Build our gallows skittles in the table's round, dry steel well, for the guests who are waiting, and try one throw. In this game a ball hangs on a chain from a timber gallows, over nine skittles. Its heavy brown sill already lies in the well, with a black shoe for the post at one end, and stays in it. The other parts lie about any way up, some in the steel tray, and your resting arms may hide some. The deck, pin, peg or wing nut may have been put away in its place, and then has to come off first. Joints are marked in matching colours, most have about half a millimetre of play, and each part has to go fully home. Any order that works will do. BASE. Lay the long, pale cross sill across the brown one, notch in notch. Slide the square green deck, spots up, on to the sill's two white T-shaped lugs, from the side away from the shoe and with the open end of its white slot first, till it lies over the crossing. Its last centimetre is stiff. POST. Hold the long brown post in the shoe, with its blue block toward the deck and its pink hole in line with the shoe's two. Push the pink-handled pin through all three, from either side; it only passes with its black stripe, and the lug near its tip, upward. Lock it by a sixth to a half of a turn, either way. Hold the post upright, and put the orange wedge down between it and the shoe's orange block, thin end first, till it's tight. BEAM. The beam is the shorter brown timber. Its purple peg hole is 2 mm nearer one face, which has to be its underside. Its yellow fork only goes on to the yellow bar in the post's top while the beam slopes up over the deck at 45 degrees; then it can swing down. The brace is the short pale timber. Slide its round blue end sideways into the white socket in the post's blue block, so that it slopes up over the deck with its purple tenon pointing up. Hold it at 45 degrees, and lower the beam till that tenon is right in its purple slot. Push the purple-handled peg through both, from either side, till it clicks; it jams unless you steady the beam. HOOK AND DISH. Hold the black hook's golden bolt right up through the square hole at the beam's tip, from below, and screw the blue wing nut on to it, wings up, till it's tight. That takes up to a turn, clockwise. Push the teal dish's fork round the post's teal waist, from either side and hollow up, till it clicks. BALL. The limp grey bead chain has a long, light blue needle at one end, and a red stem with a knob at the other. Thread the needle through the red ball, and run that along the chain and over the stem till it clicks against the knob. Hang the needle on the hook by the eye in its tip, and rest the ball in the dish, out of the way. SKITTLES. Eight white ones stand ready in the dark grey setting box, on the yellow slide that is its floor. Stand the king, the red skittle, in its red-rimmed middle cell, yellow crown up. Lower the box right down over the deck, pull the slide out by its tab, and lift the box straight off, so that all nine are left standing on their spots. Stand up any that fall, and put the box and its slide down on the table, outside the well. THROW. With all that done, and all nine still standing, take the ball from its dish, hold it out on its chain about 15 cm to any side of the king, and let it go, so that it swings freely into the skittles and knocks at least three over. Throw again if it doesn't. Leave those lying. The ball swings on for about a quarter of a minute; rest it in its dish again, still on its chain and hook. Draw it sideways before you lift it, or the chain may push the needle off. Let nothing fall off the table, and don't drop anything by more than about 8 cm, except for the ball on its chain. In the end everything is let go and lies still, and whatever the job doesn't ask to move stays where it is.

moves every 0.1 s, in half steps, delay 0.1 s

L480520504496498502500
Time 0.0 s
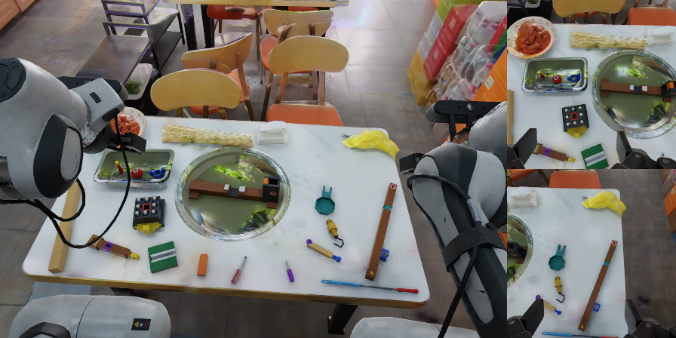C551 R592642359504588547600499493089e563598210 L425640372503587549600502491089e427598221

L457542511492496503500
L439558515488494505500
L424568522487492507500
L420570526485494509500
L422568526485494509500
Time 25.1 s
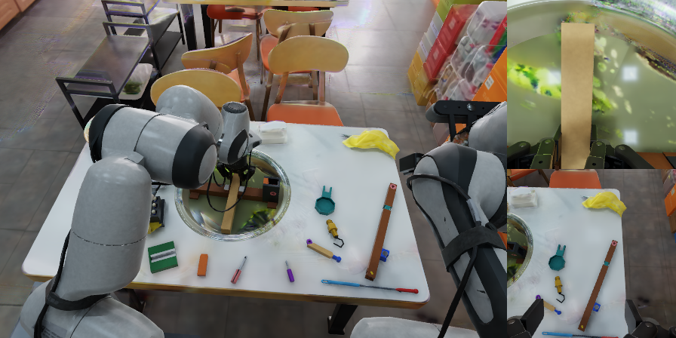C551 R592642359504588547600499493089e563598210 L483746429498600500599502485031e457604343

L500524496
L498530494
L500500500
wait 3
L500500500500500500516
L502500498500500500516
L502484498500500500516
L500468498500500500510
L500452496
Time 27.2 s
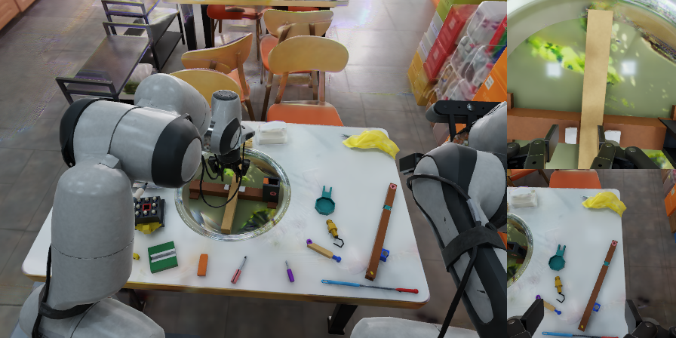C551 R592642359504588547600499493089e563598210 L477733420499600495600500490047e451593334

L446476418498486500500
L444474415498486500500
L445474413498486500500
L437474405496484500500
L448476420498486500500
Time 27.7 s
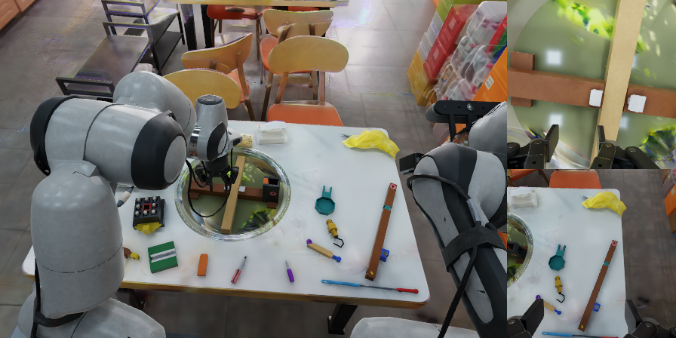C551 R592642359504588547600499493089e563598210 L468731408500599490600500497047e447587327

L446474418498486500540
L447474414498484500540
L441474403496484500540
L450478418498486500528
L449476414496484500516
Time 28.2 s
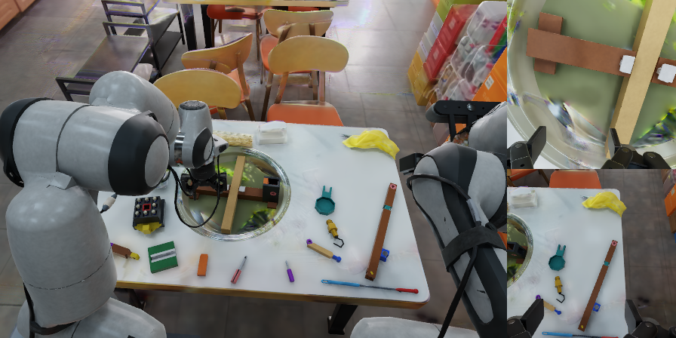C551 R592642359504588547600499493089e563598210 L459728397501599486600499504085e442582320

L447474410496484500500
L442472401494482500500
L452476416496486500500
L453474412496484500500
L451472408496484500500
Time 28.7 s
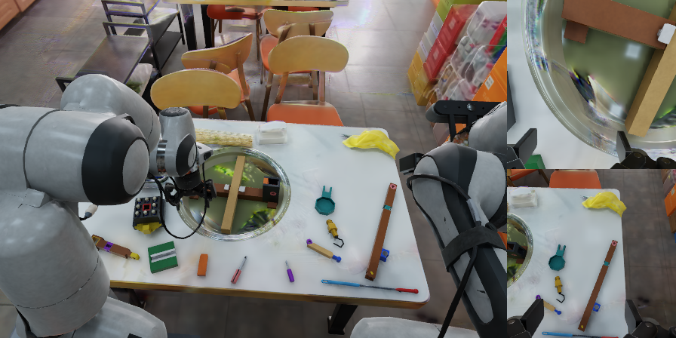C551 R592642359504588547600499493089e563598210 L450726386503599483599499511089e438577312

L446472397494482500500
L457476414496484500500
L455474412496484500500
L451474408496484502500
L446474399494484502500
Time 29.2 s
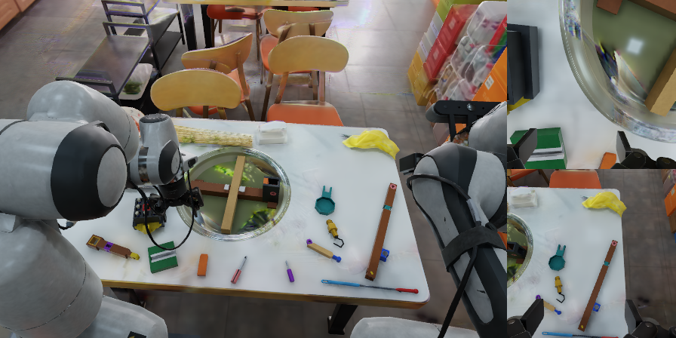C551 R592642359504588547600499493089e563598210 L443723374506598479598498518089e433574304

L454478416496486502500
L454480416498486504500
L456482420498488504500
L458484420496488504500
L462486427496488504500
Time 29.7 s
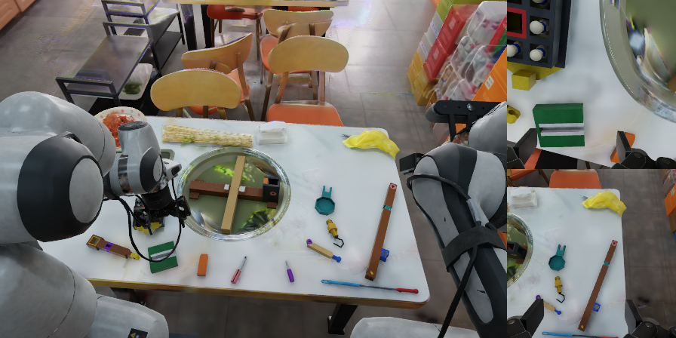C551 R592642359504588547600499493089e563598210 L435721363508597475597498525089e430572295

L469488437498490504500
L478498450500492504500
L487506459502496506500
L491512465502496506500
L492516469504498506500
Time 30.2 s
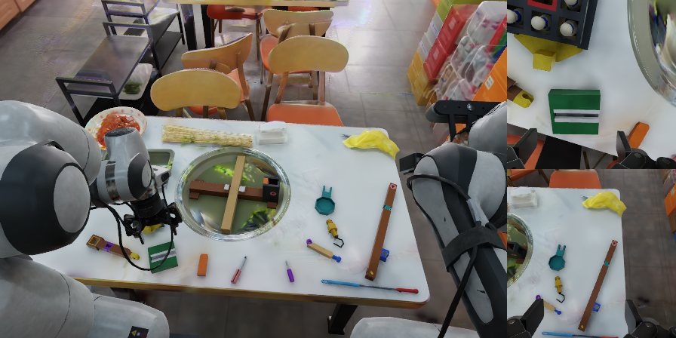C551 R592642359504588547600499493089e563598210 L432721357510596473596498528089e428572291

L492520473504498506500
L490522475504498506500
L490522475502498506500
L490520479
L489516481
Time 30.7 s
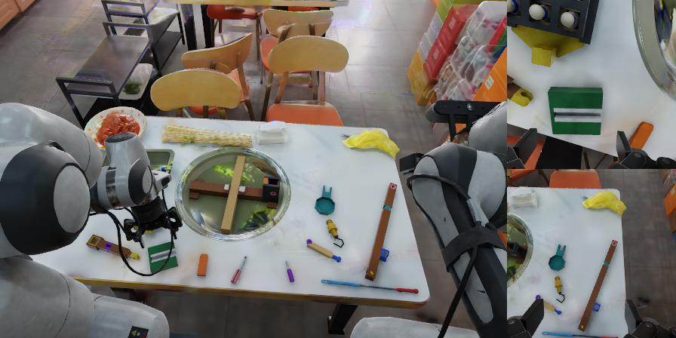C551 R592642359504588547600499493089e563598210 L432723355509596474596498529089e428572291

L491514483
L491512485
L491512485
L491512485
L493510485
L497506490
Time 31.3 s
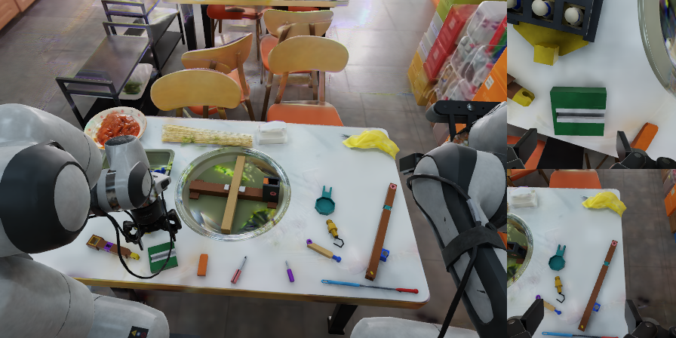C551 R592642359504588547600499493089e563598210 L430724354508596474596500529089e428572292

L500502494
hold
L504496502
L504496502
L502496502
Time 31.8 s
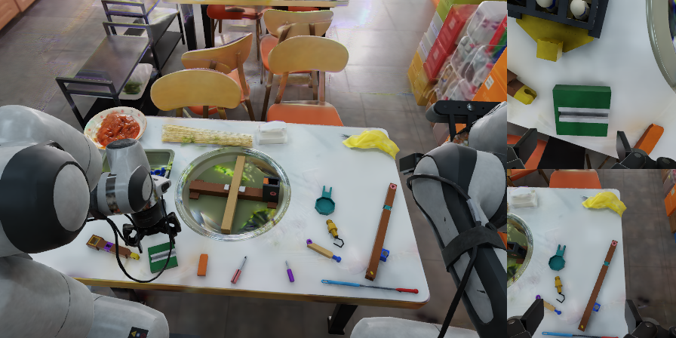C551 R592642359504588547600499493089e563598210 L430725353507596474596501529089e428572292

hold
hold
L500496502
hold
hold
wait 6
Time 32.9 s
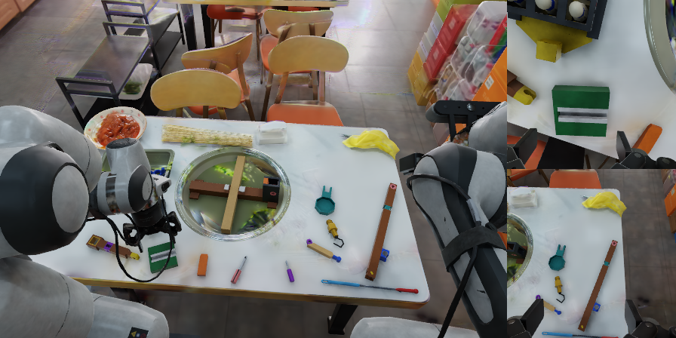C551 R592642359504588547600499493089e563598210 L430725354507597475596501529089e428572291

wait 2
L500512496500500498500
L500524494
L500524494
L503532492
L503538492
L504542494
L504544494
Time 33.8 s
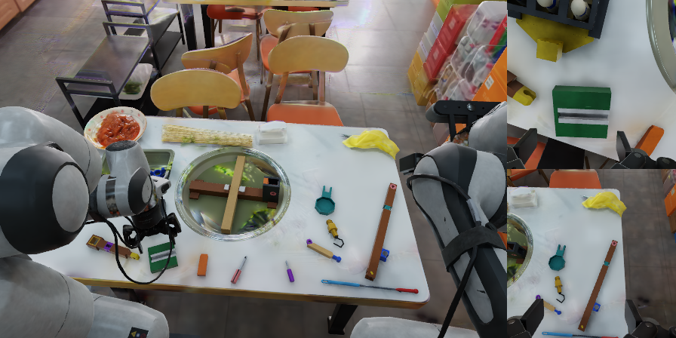C551 R592642359504588547600499493089e563598210 L430726353507597476595501530089e428572292

L506544496
L506544496
L506542496
L504536496
L504530496
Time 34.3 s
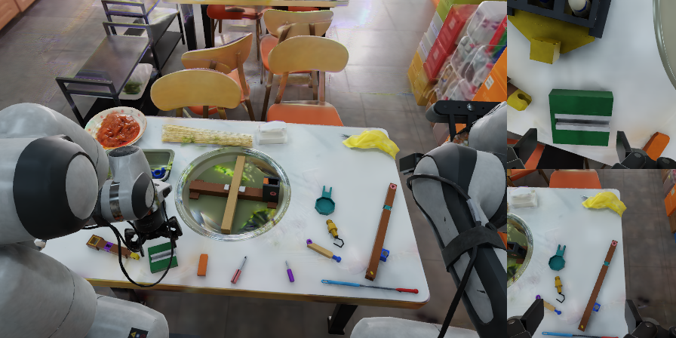C551 R592642359504588547600499493089e563598210 L430730352507597476595501530089e429572296

L504524498
L506520498
L506520498
L504518498
L502514498
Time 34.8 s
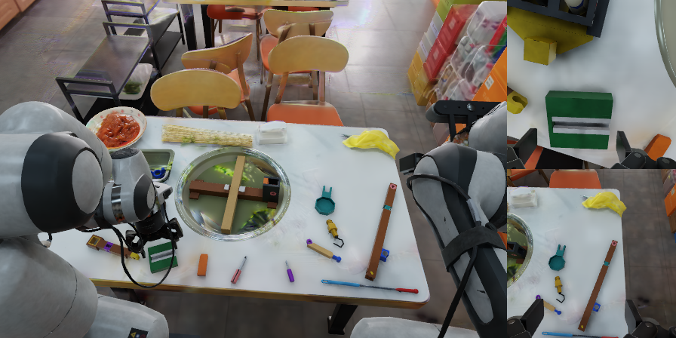C551 R592642359504588547600499493089e563598210 L431732352508597476595500530089e429573299

L500508500
hold
L502498504
L502494506
L502496504
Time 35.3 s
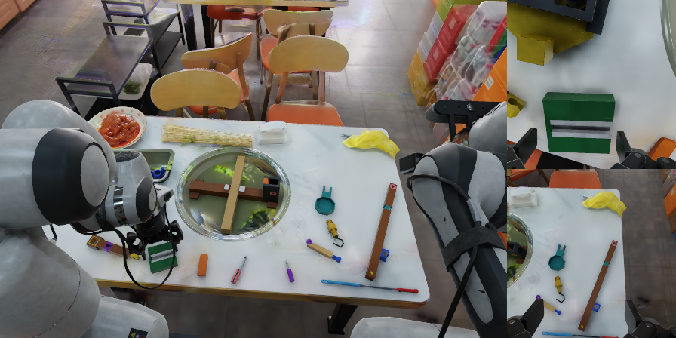C551 R592642359504588547600499493089e563598210 L431734352508597475596500529089e430573301

L502496502
hold
L502498498
L502498498
L502498498
L502498498
L500498498
L500498498
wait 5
L500506498
L500514498
L500520496
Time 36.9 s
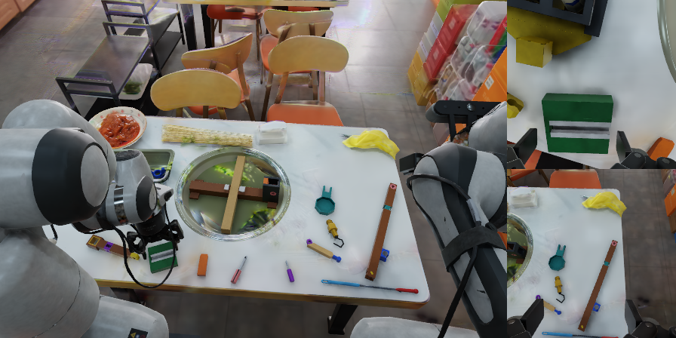C551 R592642359504588547600499493089e563598210 L431734352508596475595499530089e430573301

L498520496
L498526496
L496532496
L496534498
L496536496504502502500
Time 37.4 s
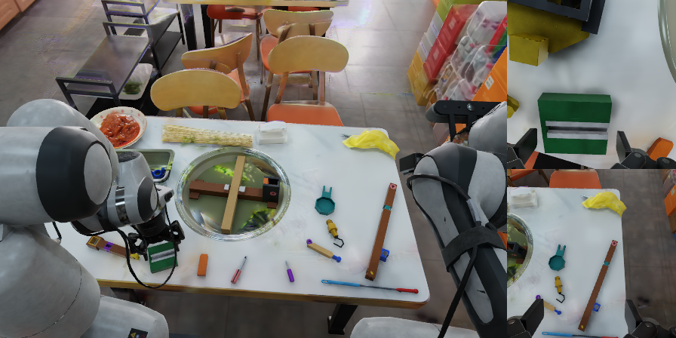C551 R592642359504588547600499493089e563598210 L432735352509596475595499530089e431574303

L494532498
L494526498
L494520496
L496514496
L496512498
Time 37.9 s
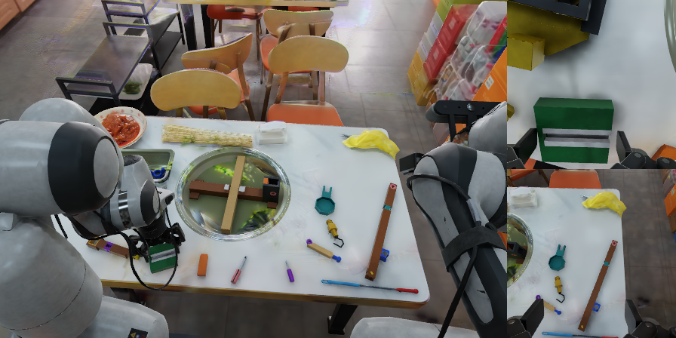C551 R592642359504588547600499493089e563598210 L432738352509597475595499530089e431575306

L496512496
L498510496
L500506496
hold
hold
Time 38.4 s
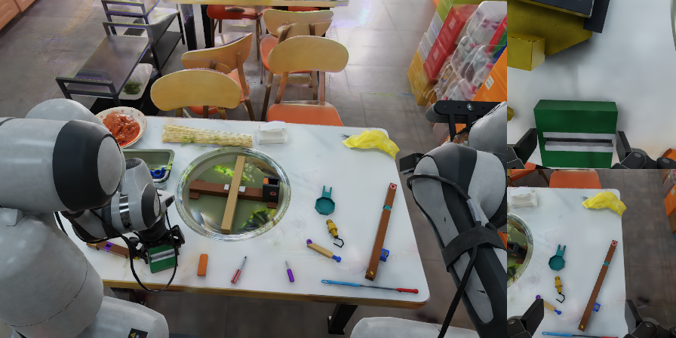C551 R592642359504588547600499493089e563598210 L431740351508597476596499529089e432575307

hold
hold
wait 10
L500498502500498500460
L500498502500498500460
L500498502500500500460
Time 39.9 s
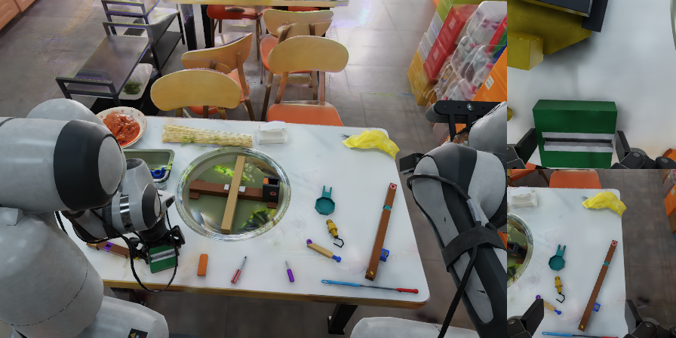C551 R592642359504588547600499493089e563598210 L431740351508597476596499529078e432575307

L500498502500500500460
L500498502500500500460
L500498502500500500460
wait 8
R471504512491498513500 L498490498
R444506524482498527500 L498480498
R442506526482498527500 L498480498
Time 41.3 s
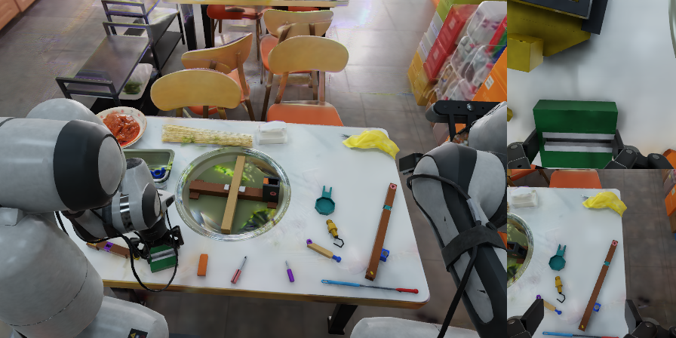C551 R590642359501589546600502494089e564597212 L432739351508597476596499529078e432575306

R429506535477498532500 L496466498
R419506540473498538500 L494458498
R429504533475498534500 L492460495
R425502536473498536500 L490452495
R419502540473498540500 L489444493
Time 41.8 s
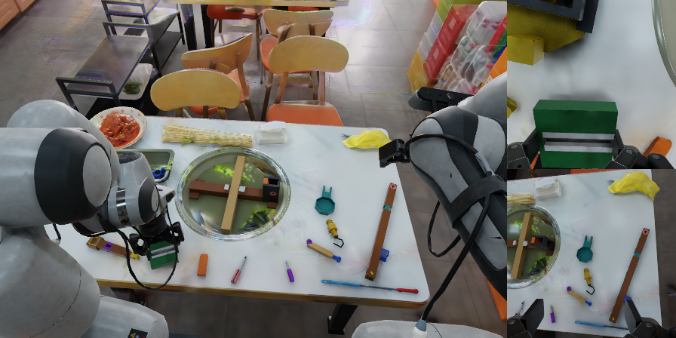C551 R578644364484592535598519495089e570588222 L433733352509597476596498529078e430573299

R427500532475500534500 L489450491
R423498536475500536500 L494440496494488498490
R417496538473500538500 L502434500487478491490
R425494534475498534500 L502440502485476489490
R421494538473498534500 L505436512483472485490
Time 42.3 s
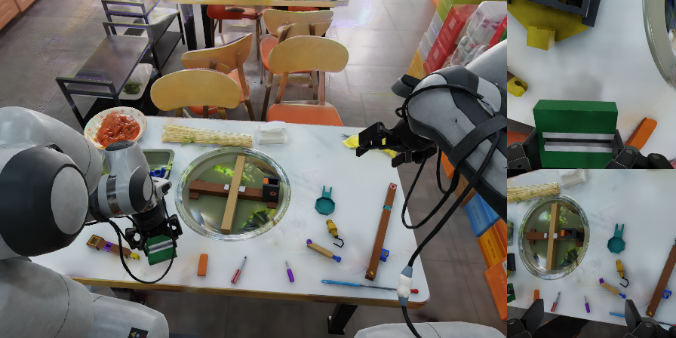C551 R564644370464591522592538493089e576580235 L433722351514595472594497535078e427571290

R416494542473498536500 L509436515481470482490
R423494536475500534500 L509446515483472485490
R421492540473498534500 L509446517481470484490
R416492542471498536500 L513446517479468484490
R425490538475498532500 L511452515481470486490
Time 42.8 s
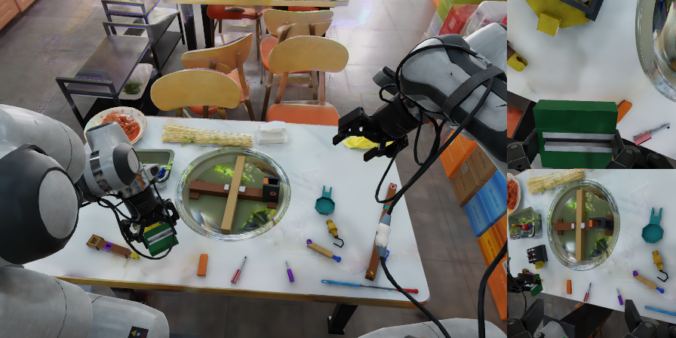C551 R550644376446584509583554489089e578574251 L437711353530589465586491550078e426571288

R422490544473498534500 L509452519479470486490
R416490546473498536500 L511452519479468484490
R424488542475498532500 L509458519479470486490
R422490546475498534500 L508460523479470484490
R418488548475496534500 L508462525475468484490
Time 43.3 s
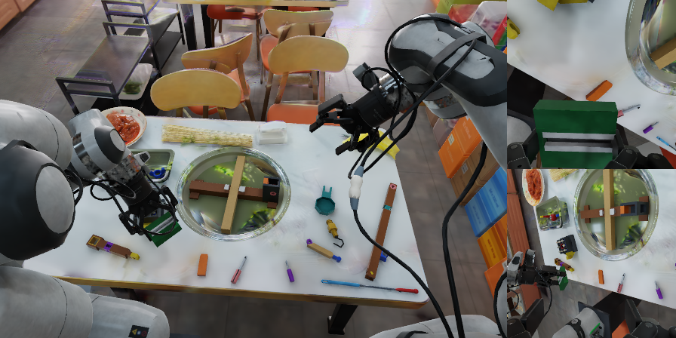C551 R536644383431572498571567481089e577572267 L441700355545581462575488565078e425571288

R426488544477496532500 L506470525477472486490
R424490548477496532500 L506472529475470486490
R422490552477496536500 L508474531473470486490
R428490547479496532500 L506478531475472486490
R428494550479496534500 L505478533475470486490
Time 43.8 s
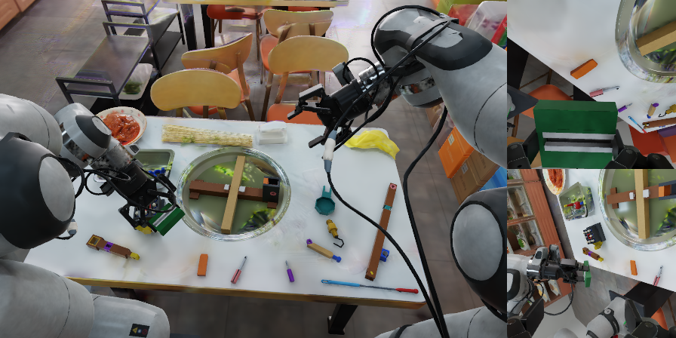C551 R521643390418556488557577471089e574572283 L445691357561570462562489578078e424572290

R424494552477494536500 L505474535473468484490
R432492549481494533500 L503478532475472486490
R430496553481494533500 L505478537475470486490
R425496556479494534500 L507476541473468486490
R432494549481496533500 L505482537475472488490
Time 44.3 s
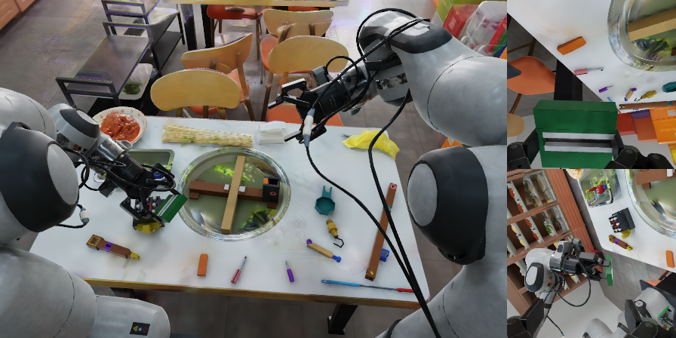C551 R508643398409536480541582461089e569576300 L448683362574557466546492588078e424572294

R428498550479496532500 L505480539473470486490
R424498552479496534500 L507478543471468484490
R432496547481496533500 L503482540475472486490
R430498549477494534500 L503482544473470486490
R429498555475496536500 L504478548471468484490
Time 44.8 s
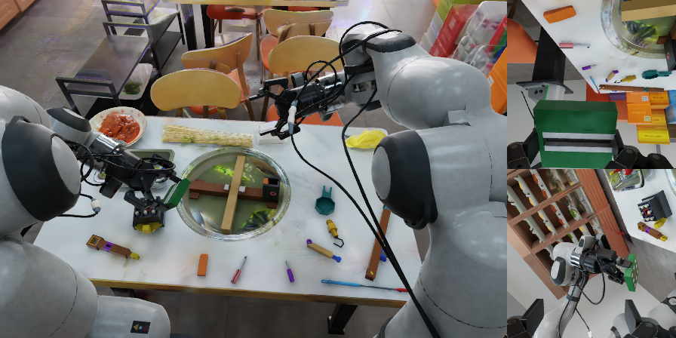C551 R493644406404512475524584451089e564585316 L453674367586543474529500596078e423573296

R442496550477496532500 L503484544475472486490
R438500549475496534500 L504482548473470484490
R434498551473496538500 L506478553471468482490
R449494542477496532500 L502486546473472486490
R444492526484496521500 L502484550471470484490
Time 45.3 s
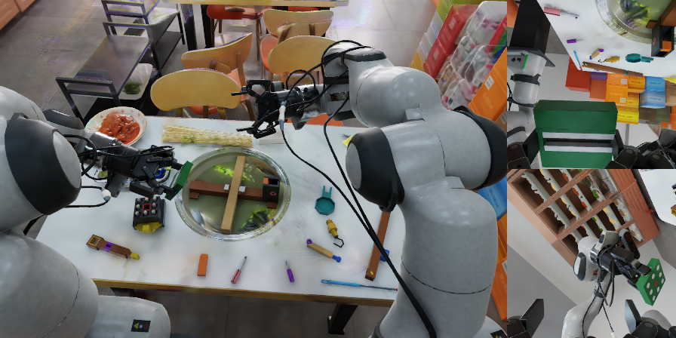C551 R481646412404491473509580441089e561593326 L456667374594531484514509599078e423573297

R441484513491498511500 L505478559469466482490
R457474509493498508500 L509470567466462477490
R473474508496500504500 L510468571464460477490
R487480511 L512468573464458475490
R495486514496504502500 L512468573464458475490
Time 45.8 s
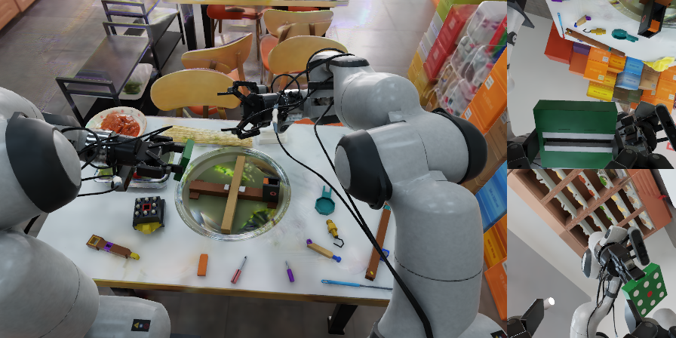C551 R474645412405486470508579440089e559598330 L459657385599515500496524597078e423573298

R497488514494504502500 L514466575464458475490
R497488514494504502500 L516466575464458477490
R497490510 L512482553471468486490
R498494506 L514482549473470488490
R498496502 L512482549475470488490
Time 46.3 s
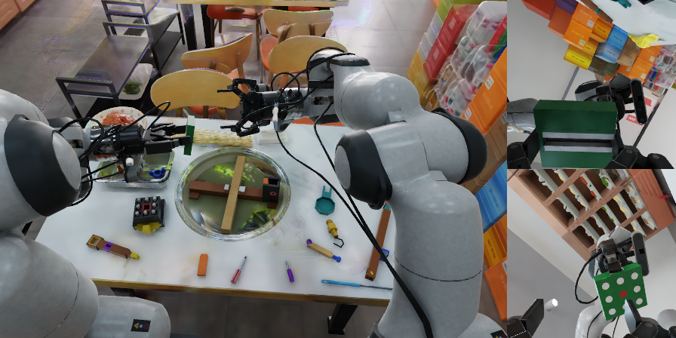C551 R474644414405485472506578438089e559598330 L462648397598501519482541590078e423573296

L512482553475470488490
L509494535479478492490
L506500531480482494490
L504502530480482494490
L501504532482482495490
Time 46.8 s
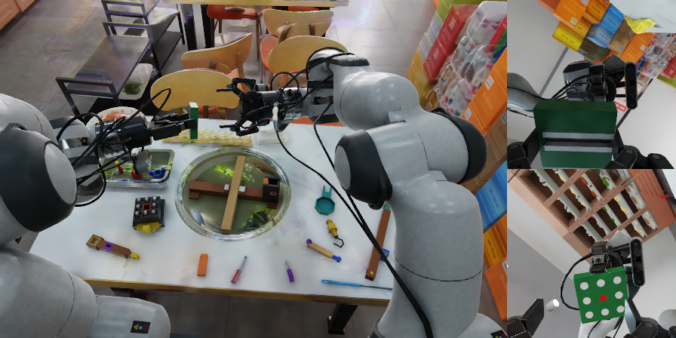C551 R473644414405485472506578438089e559598330 L464642404595495531476550583078e424572292

L504506528482484497490
L504508524484484497490
L502508524484486499490
L502510522484486499490
L500510522484486499490
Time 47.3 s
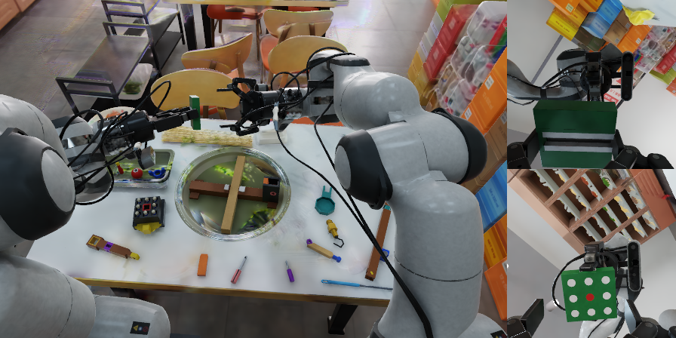C551 R474644414405485472506578438089e559598330 L465639408593493536473554579078e424572290

L500512520486488499490
L501516514488490499490
L499520510490492501490
L497522510490492501490
L497522508490492501490
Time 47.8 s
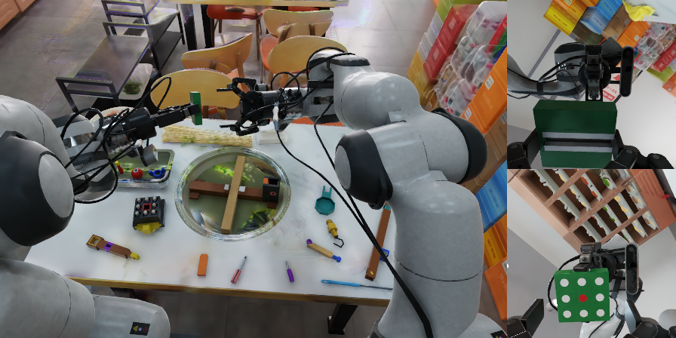C551 R474644414405485472506578438089e559598330 L466638410592492539472556578078e424572289

L497522508490492501490
L497522508490492501490
L500518506492494501490
L500512502494498502490
L500504502
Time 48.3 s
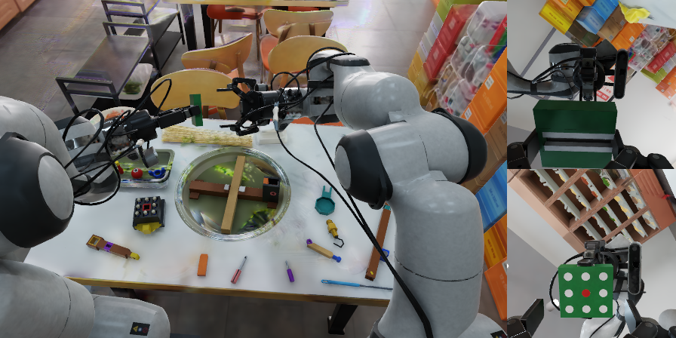C551 R474644414405485472506578438089e559598330 L465640411591495542469559574078e424571289

hold
hold
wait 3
R493496491
R483492485500502502500
R473492482
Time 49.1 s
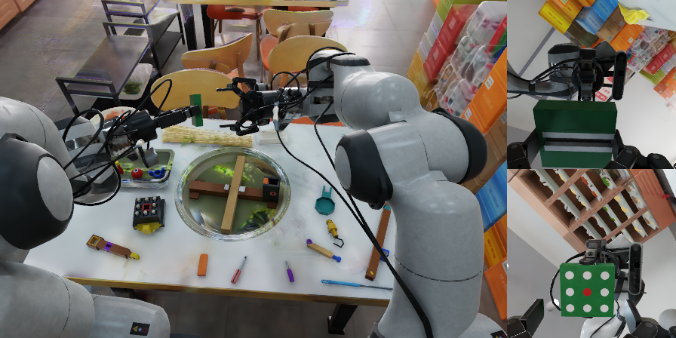C551 R473643414405485472506578438089e559597330 L465640411591495542469560574078e424571289

R469494482
R469494486
R473496488
R481498492
R483500493
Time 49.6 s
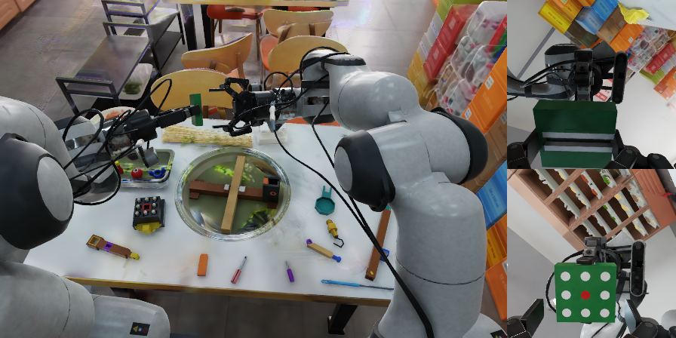C551 R468642411405485472506578438089e558596329 L465640411591495542469559574078e424571289

R483500493 L500504498
R481500492 L500504498
R479500492 L500504498
R484500495 L500504498
R488500495
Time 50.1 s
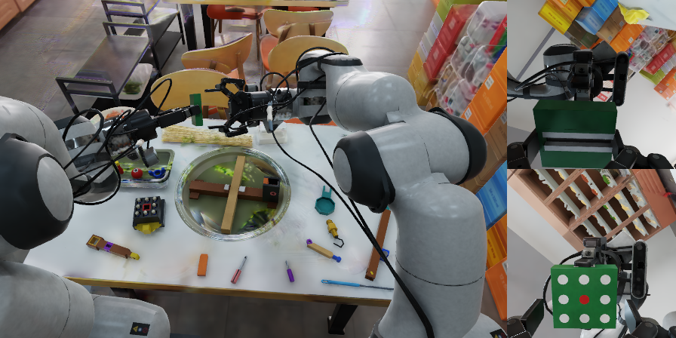C551 R466642410405485472506578437089e557596328 L465640411591495542469559574078e424571289

R494500498
R496500498
hold
R496502498
R496502498
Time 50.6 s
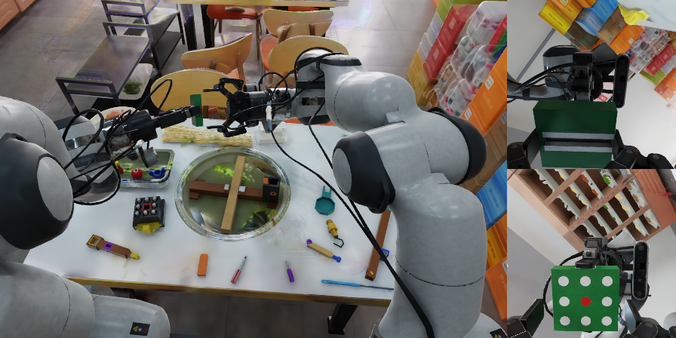C551 R465642410405484473505578437089e557596328 L465640411591495542469559574078e424571289

R498502498
hold
hold
hold
hold
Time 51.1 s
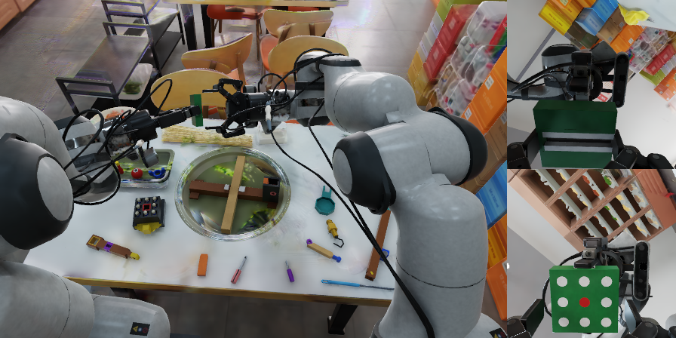C551 R465642410405484473505578437089e557595327 L465640411591495542469559574078e424571289

R492500499
R486500497
R480498494
R478498494
R478498494
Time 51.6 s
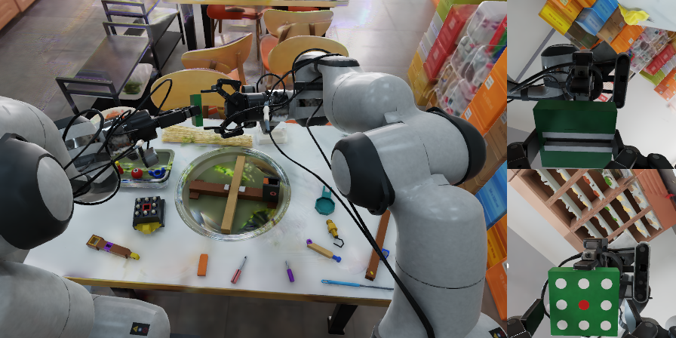C551 R462642409405484473505578438089e556595327 L465640411591495542469559574078e424571289

R480496494
R482496497
R488498497
R494498500
hold
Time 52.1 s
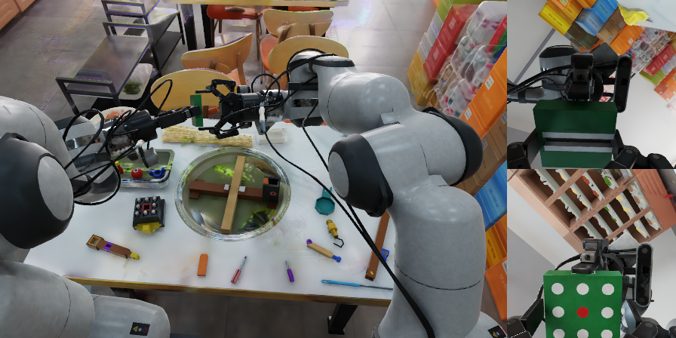C551 R460641409405485473505578438089e555595327 L465640411591495542469560574078e424571289

hold
hold
R498498500
R498496500
R498496500
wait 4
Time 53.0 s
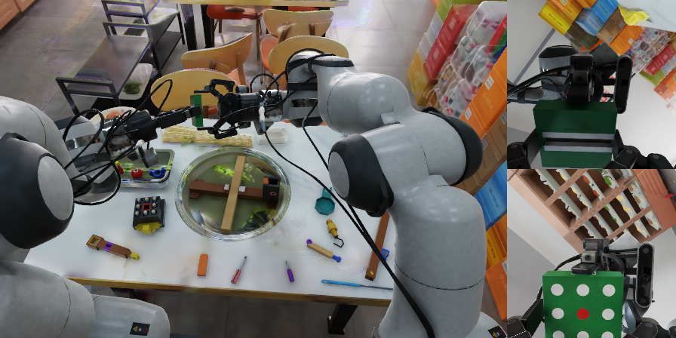C551 R460641409405484473505578438089e555595326 L465640411591495542469560574078e424571289

R502500500498500500460
R500500500498500500460
R498500498500500500460
R498500498500498500460
R498500498500498500460
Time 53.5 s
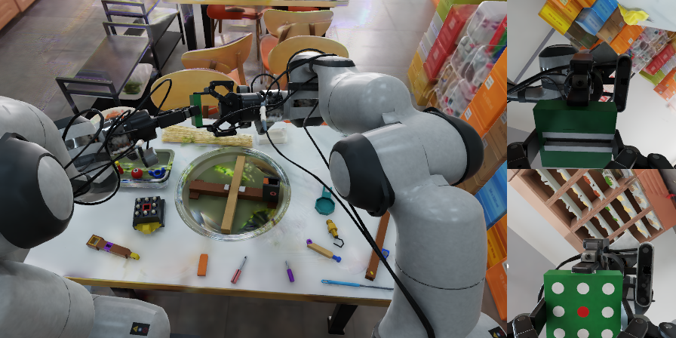C551 R460641409405484474504578438078e555595327 L465640411591495542469560574078e424571289

R498500498500498500460
hold
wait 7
L500500500502500500514
L500500500502500500511
L502500500502500500511
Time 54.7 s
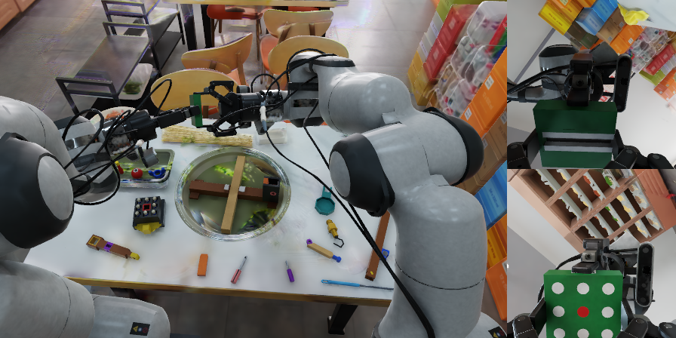C551 R460641409405484473504578438078e555595327 L465640411591495541470560574086e424571289

L500502500502498500507
R502502504 L498504502
R506504506 L498504502
R506504506 L498504502
R506502506 L498504502
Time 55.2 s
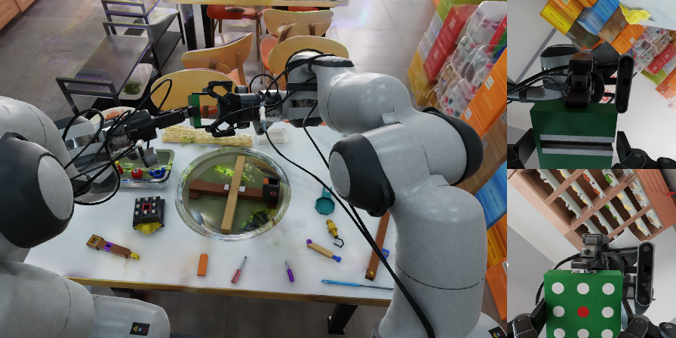C551 R459641408405483473504578437078e555595327 L465640410591495541470559575089e424572289

R506502506 L498504502
R504502504
R502502504
L484500495
L469500490
